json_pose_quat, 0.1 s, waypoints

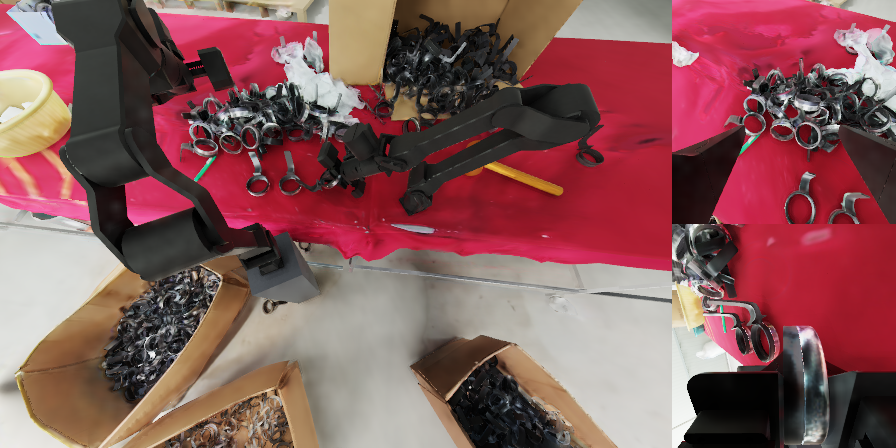R 171 -8 46, 47 61 -63, -39 -50 -77, 6. L 354 229 270, 75 -1 -66, -1 -100 0, 86. Camera -187 109 546, 37 -16 -92, -39 -92 0
{"right": {"position": [0.171, -0.008, 0.046], "rotation": [0.405, -0.855, 0.291, -0.139], "gripper": 0.006}, "left": {"position": [0.354, 0.229, 0.270], "rotation": [0.003, 0.911, -0.006, 0.411], "gripper": 0.086}}

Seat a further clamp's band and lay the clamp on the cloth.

{"right": {"position": [0.170, -0.008, 0.046], "rotation": [0.404, -0.857, 0.289, -0.136], "gripper": 0.039}, "left": {"position": [0.353, 0.229, 0.270], "rotation": [0.003, 0.911, -0.006, 0.412]}}
